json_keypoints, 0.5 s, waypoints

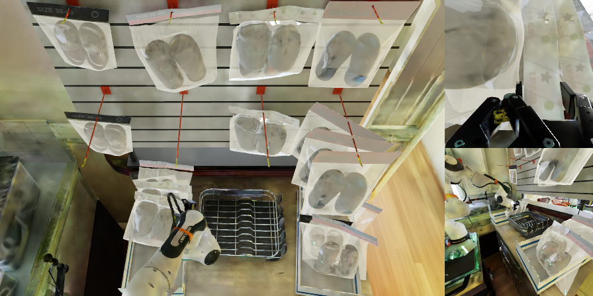R 639 191 180, 79 44 -43, 56 -25 79, 46. Camera -16 2 1504, 59 2 -80, 3 -100 0
{"arm": {"points": [544.1, 138.3, 231.4, 620.1, 199.5, 154.1, 657.7, 182.7, 206.3]}}

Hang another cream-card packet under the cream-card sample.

{"arm": {"points": [474.2, 113.7, 320.8, 562.5, 188.6, 286.6, 570.3, 186.1, 311.6]}}
